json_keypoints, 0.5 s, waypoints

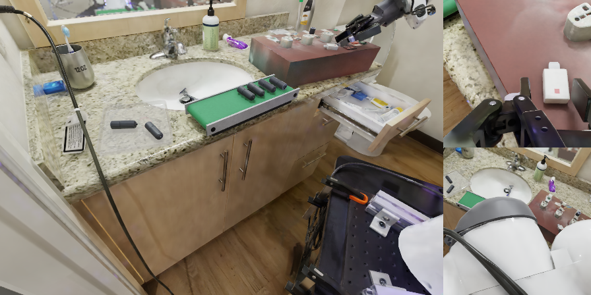R 561 296 123, -32 69 -65, 92 40 -3, 42. Camera -309 314 354, 65 30 -70, 45 -89 4
{"arm": {"points": [599.1, 213.5, 200.9, 532.3, 284.2, 124.1, 588.7, 308.7, 122.2]}}

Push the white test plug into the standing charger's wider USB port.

{"arm": {"points": [598.5, 224.7, 187.7, 534.5, 297.5, 110.5, 591.7, 321.0, 110.0]}}
